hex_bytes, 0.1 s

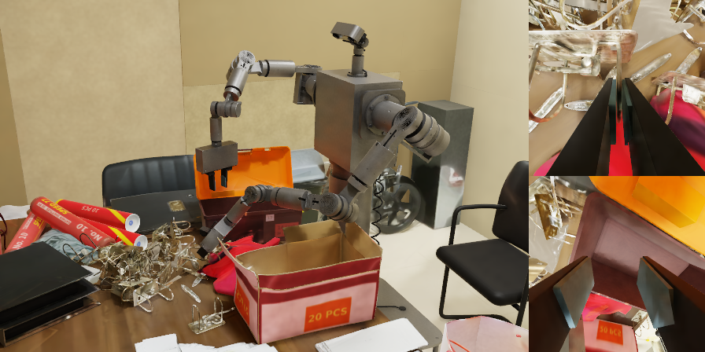R -167 727 1901, 1 100 -1, 77 0 64, 42. L -199 858 1634, -58 79 19, 32 1 95, 4. Camera 934, 0 34 94, 100 0 0

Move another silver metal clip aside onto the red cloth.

8008008008008008008177FB8237F08067DF7F3FFF
